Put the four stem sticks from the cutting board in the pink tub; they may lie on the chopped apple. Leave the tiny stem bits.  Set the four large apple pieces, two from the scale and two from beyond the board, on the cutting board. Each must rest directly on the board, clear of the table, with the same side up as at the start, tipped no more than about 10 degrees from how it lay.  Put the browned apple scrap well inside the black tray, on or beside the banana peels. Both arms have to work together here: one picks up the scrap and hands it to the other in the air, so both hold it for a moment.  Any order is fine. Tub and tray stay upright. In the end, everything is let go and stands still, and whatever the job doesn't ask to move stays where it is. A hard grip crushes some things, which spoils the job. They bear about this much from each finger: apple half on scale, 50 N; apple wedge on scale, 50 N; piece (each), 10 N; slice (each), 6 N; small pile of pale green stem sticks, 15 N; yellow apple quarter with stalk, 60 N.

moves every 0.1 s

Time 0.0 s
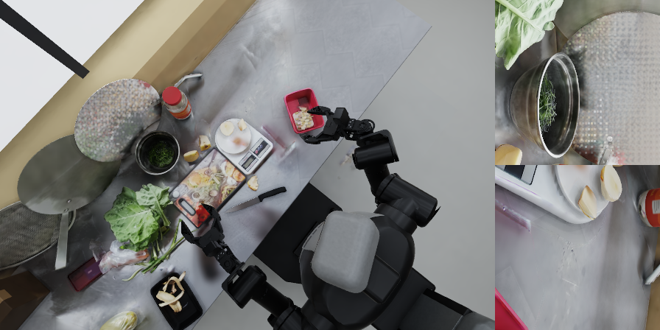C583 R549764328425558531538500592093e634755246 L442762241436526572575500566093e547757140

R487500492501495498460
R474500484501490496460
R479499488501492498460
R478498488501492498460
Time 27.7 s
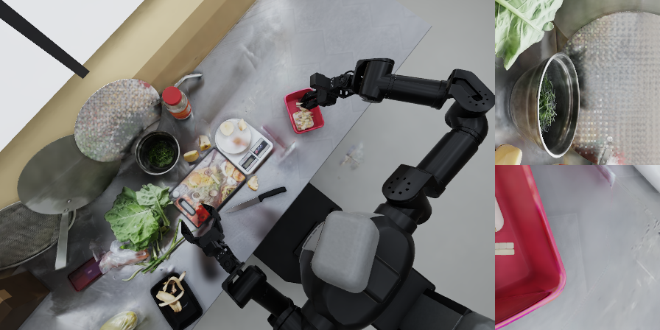C583 R554780352449586504506499600009e650683312 L442762241436526572575500566093e547757140

R503519499
R502515499
R501513499
R501511500
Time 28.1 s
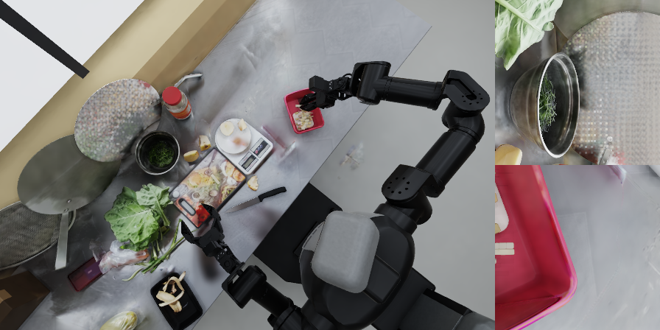C583 R554785352449586503506500600009e650685313 L442762241436526572575500566093e547757140

R501509500
R501508500
R501507499
R502508499
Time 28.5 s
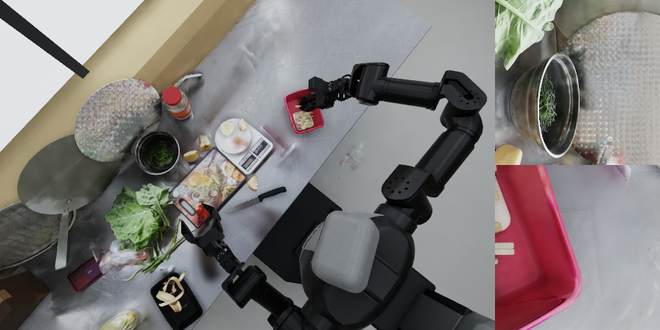C583 R555788352449586503506500600009e649686313 L442762241436526572575500566093e547757140

R501508500
R501506500
R501503499
R501502499
R501502499
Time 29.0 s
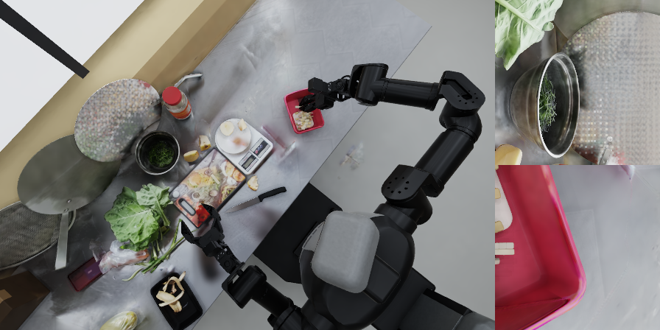C583 R555789352450586503506500600009e649686313 L442762241436526572575500566093e547757140

hold
hold
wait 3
R500491500500500500515
R500481500500500500515
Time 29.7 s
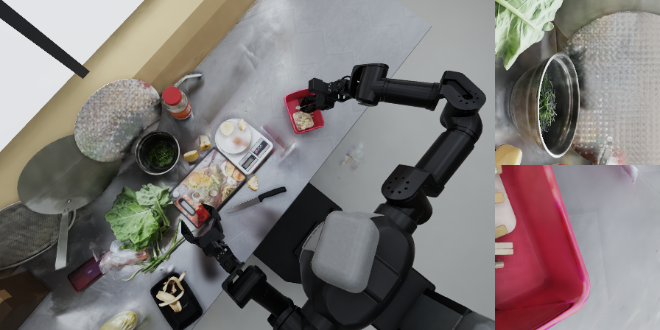C583 R556788352450587503507500600015e649686313 L442762241436526572575500566093e547757140

R489471494500502500511
R478468486501505501500
R469478479501505502500
R469491477501505501500
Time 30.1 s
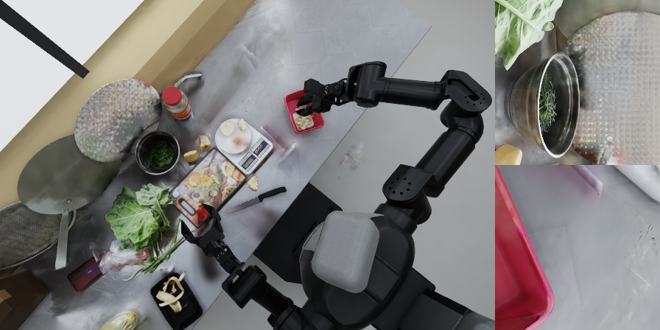C583 R548780346451587507514500599022e648685313 L442762241436526572575500566093e547757140

R473498478500505501500
R473498478500505501500
R472498478500506501500
R472498478500504501500
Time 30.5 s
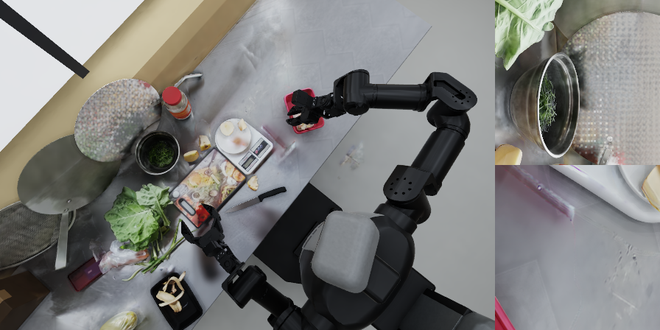C583 R538781336452587511523500597022e643692316 L442762241436526572575500566093e547757140

R474498479500504501500
R471498478500506501500
R473499478500505501500
R473499478500505501500
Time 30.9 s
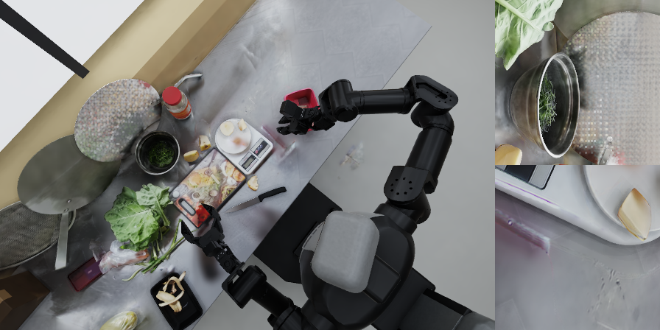C583 R529781328453587516531500595022e636700318 L442762241436526572575500566093e547757140

R473499478500506501500
R474499477500505501500e479527500
R475500478500505501500e477529498
R472501476499506501500
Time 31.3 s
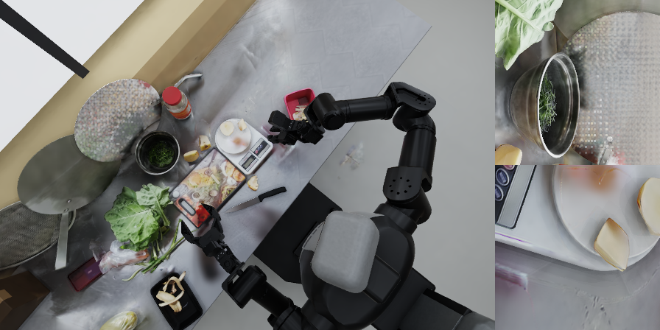C583 R519781319455587520540499592022e627710318 L442762241436526572575500566093e547757140

R475501478499505501500
R475501477500505501500
R474501478500506500500
R475501476499505500500
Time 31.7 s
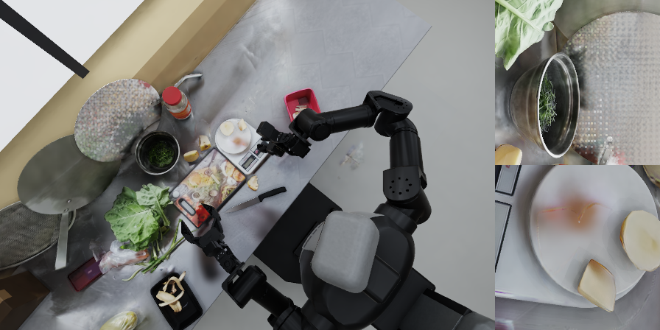C583 R509782310456587524547499588022e616719316 L442762241436526572575500566093e547757140

R475501479500505501500
R473501477500506501500
R476501478500505500500
R475501478500505500500
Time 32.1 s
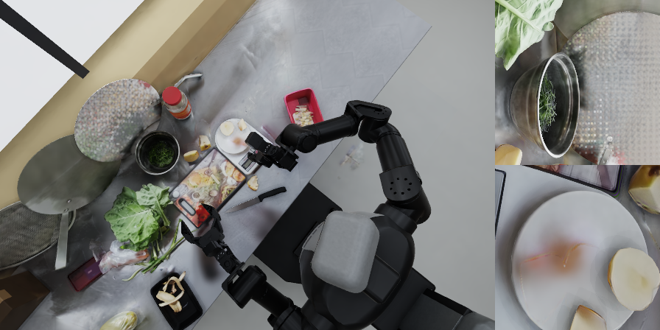C583 R500783301459587528555499584022e604727312 L442762241436526572575500566093e547757140

R473501478500506500500
R475501478499505501500
R476501479500506501500
R474501478500507500500
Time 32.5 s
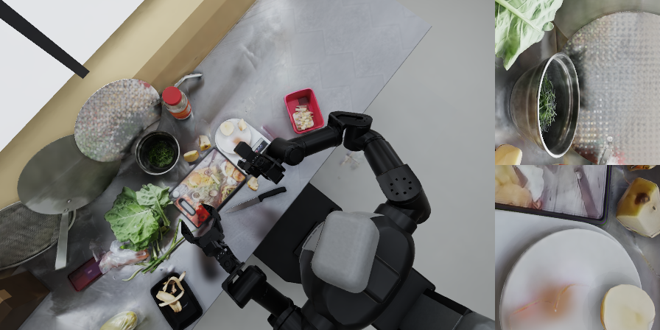C583 R490784292461587531562500578022e592732306 L442762241436526572575500566093e547757140

R475501476500505500500e469502488
R475500480500505500500e469499489
R474501480501506500500
R475500479501505501500
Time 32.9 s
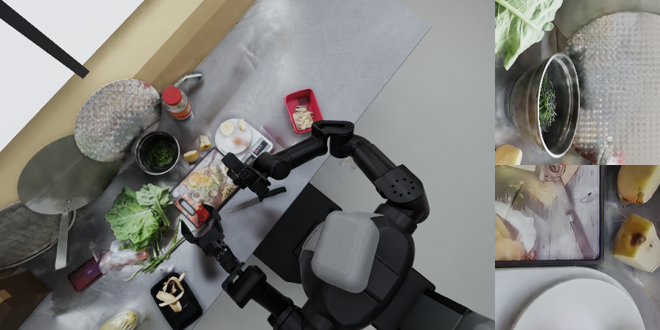C583 R480785283464587534569500573022e579733300 L442762241436526572575500566093e547757140

R476501479501505500500
R476500481501506500500
R478499483502504500500
R486499490
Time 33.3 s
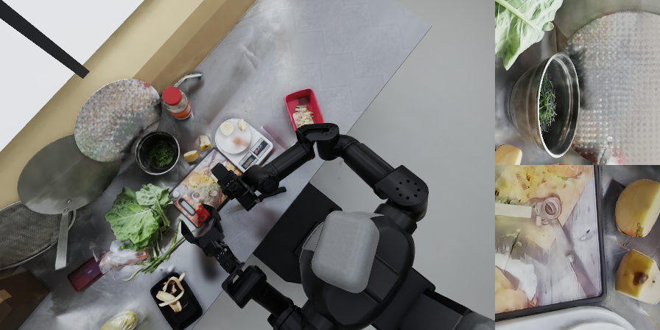C583 R472785275466587537574500568022e567727296 L442762241436526572575500566093e547757140

R489502493501502500500
R489505494500503500500
R490505493e486490495
R492504495500502501500e488488499
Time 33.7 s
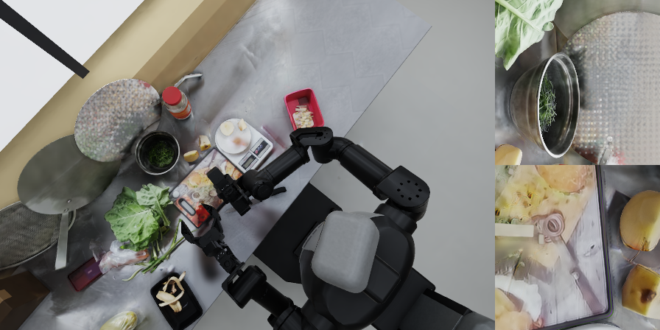C583 R469788271468587537576500565022e562725293 L442762241436526572575500566093e547757140

R493502498
R494502497
R494501498501501500500
R494501498e490489499
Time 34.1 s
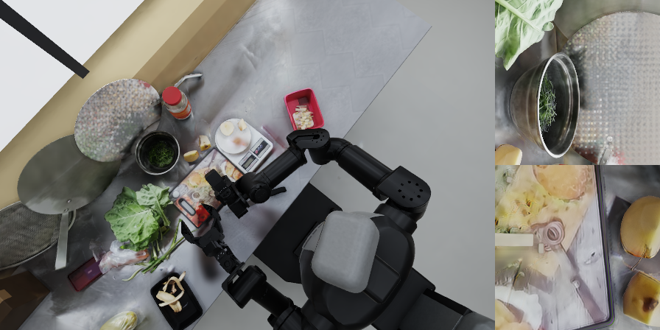C583 R467789270468587538577500564022e559724292 L442762241436526572575500566093e547757140

R495501498e490486501
R495499500501501501500
R496499499
R497499499
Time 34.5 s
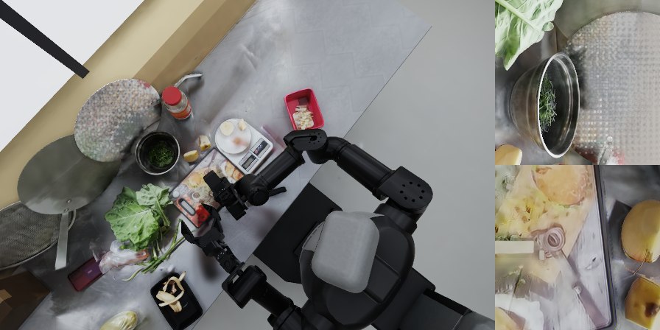C583 R466789269469587539578500563022e557721292 L442762241436526572575500566093e547757140

R498500501e497494501
Re497494501
R498498502
R498498501
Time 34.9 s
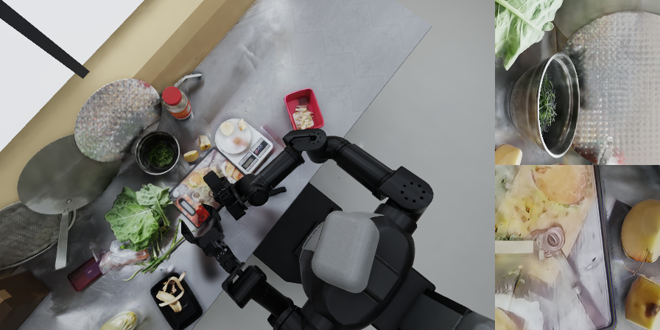C583 R465790269469587539578500563022e556720292 L442762241436526572575500566093e547757140

R499498500
hold
hold
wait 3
R499502501
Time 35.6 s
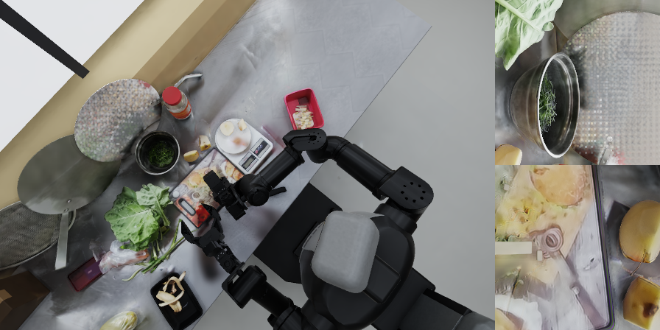C583 R465789269468587539578500563022e556719292 L442762241436526572575500566093e547757140

R498503503
R498504504
R498504503e495490502
R498504503e495488503
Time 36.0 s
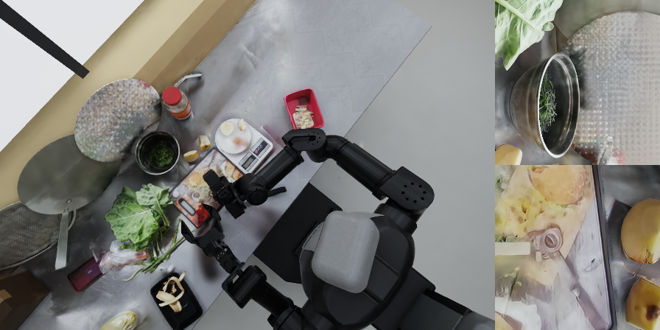C583 R464791270468587538578501563022e555718292 L442762241436526572575500566093e547757140

R497502506
R498504504
R499505502
R499505501
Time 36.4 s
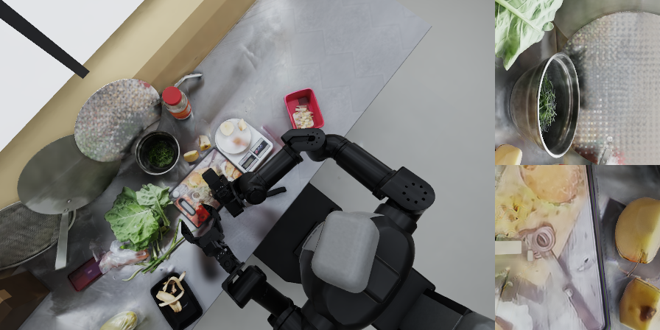C583 R463792272468586539578500563022e555717293 L442762241436526572575500566093e547757140

R500506502500499499500e497494501
R500506501e496493501
R498503504
R499504502
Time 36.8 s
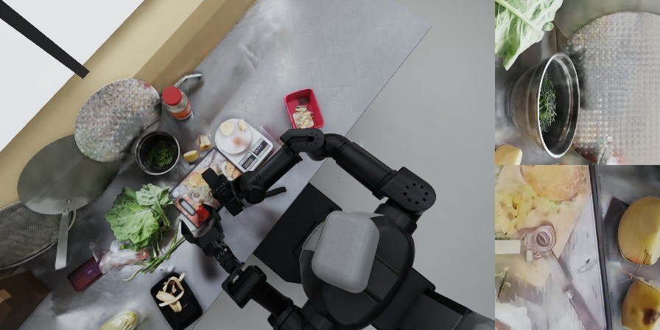C583 R463794272468587538577500564022e554715293 L442762241436526572575500566093e547757140

R500506501
R500506499
R501507499
R501507500
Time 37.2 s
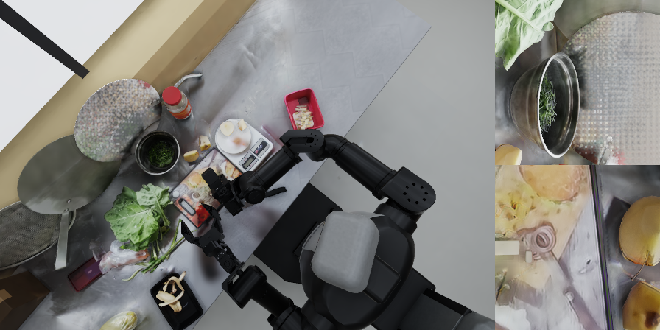C583 R463795272468586539577500564022e554715292 L442762241436526572575500566093e547757140

R501508500e498497499
R500500500
R500500500500500500500
hold
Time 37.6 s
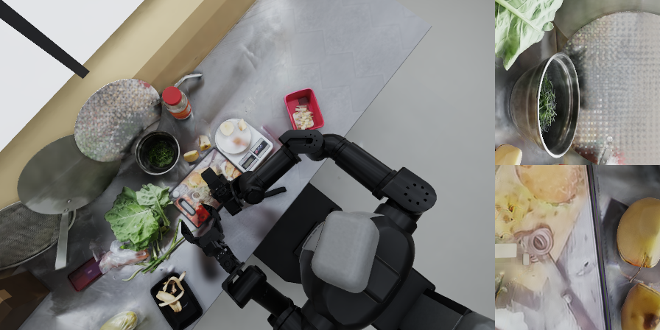C583 R462795272467586538577501563023e553714292 L442762241436526572575500566093e547757140

hold
R501501500500500500486
R501501500500500500486
R501501500500500500490
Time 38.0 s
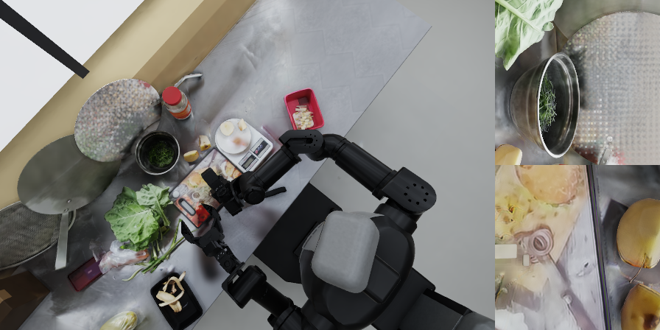C583 R462795272467586538577501563011e553714292 L442762241436526572575500566093e547757140

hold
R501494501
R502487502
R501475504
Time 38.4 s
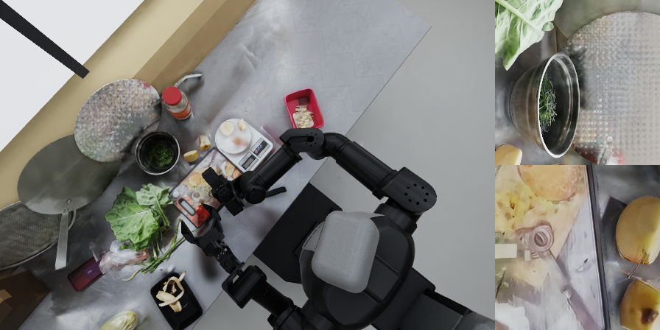C583 R463792273468586538577501564009e553713293 L442762241436526572575500566093e547757140

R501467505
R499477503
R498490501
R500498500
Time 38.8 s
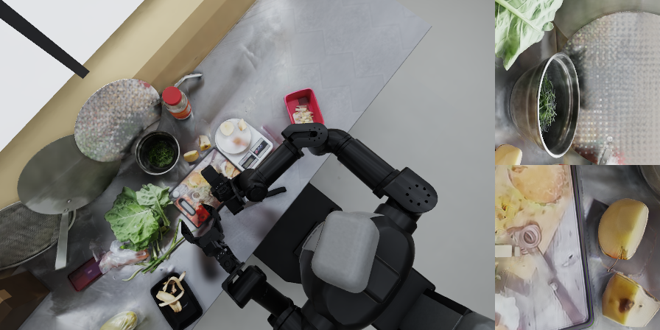C583 R463786273467586538577501564009e554710296 L442762241436526572575500566093e547757140

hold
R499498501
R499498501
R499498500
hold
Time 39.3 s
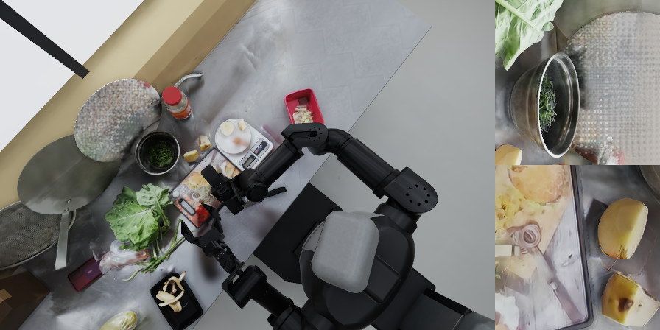C583 R463786274467586538577501564009e554710296 L442762241436526572575500566093e547757140

hold
hold
R500502500500500500514
R500504500500500500514
R501506500500500500511
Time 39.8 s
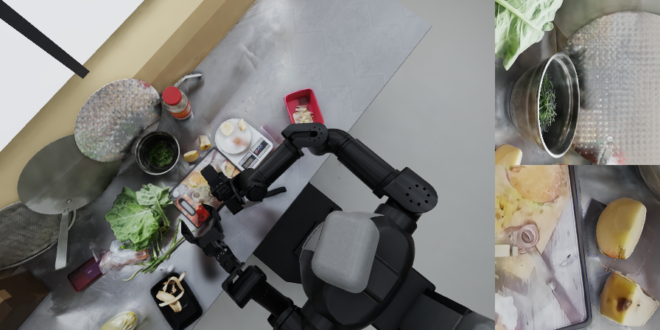C583 R463786274467586539577501563020e554710296 L442762241436526572575500566093e547757140

R502507499
R502508499e497495499
R501507500e496493499
R501505501
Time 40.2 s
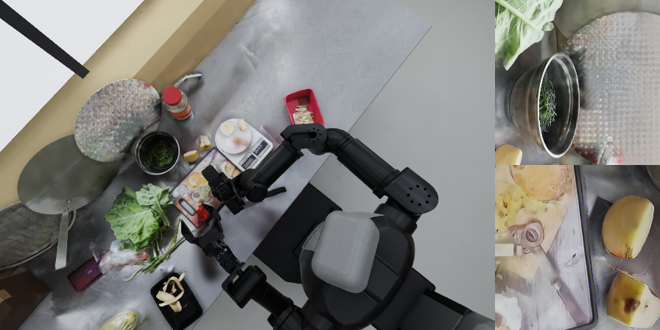C583 R463788274467586538577501563022e553709296 L442762241436526572575500566093e547757140

R501506500
R501507500
R501508500500499499500
R502508499
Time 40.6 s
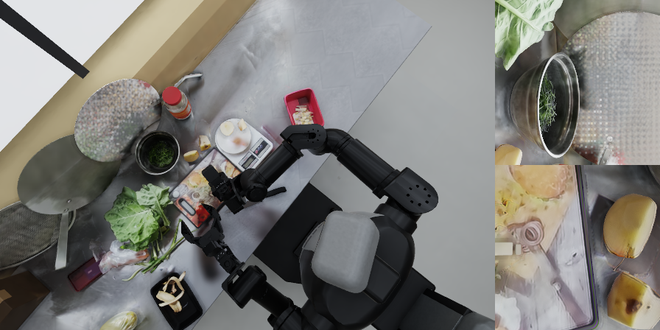C583 R463790274467586538577501564022e553709296 L442762241436526572575500566093e547757140

R502507499
R502507499e497497498
R501507499e497497498
R501506500
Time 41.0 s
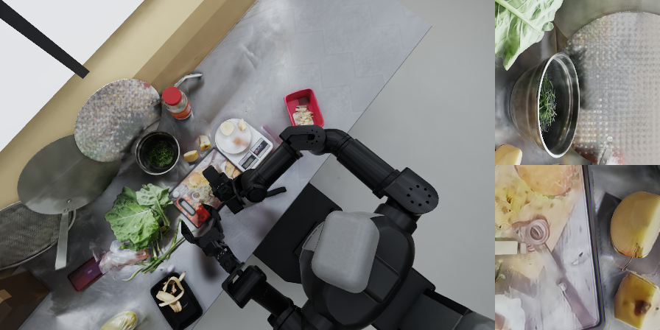C583 R464792274468587538577501564022e553709295 L442762241436526572575500566093e547757140

R500507500
R501507500
R502507499
R501507499
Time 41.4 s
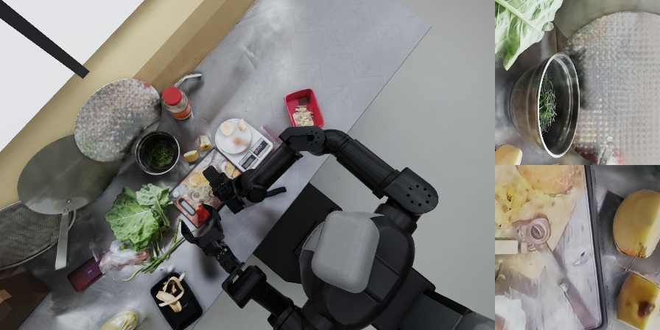C583 R464794274468586538577501564022e553709295 L442762241436526572575500566093e547757140

R501508500
R501508499
R501508499
R501508499
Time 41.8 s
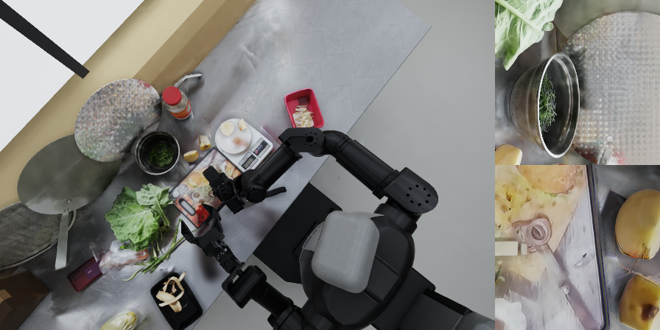C583 R463795274467586538577501564023e552710294 L442762241436526572575500566093e547757140

R500500500
R500500500500500500500
hold
hold
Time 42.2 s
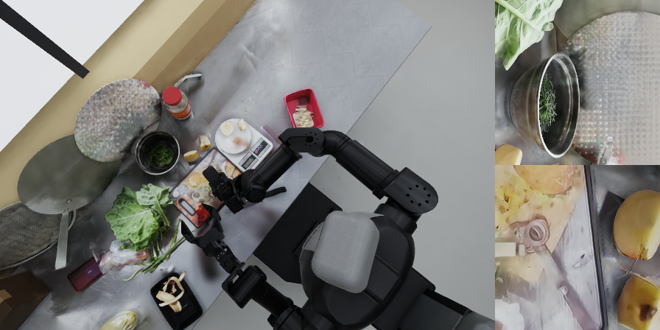C583 R463795274467586539577501564023e552710294 L442762241436526572575500566093e547757140

R500501500500500500486
R500501500500500500486
R500501499500500500489
hold
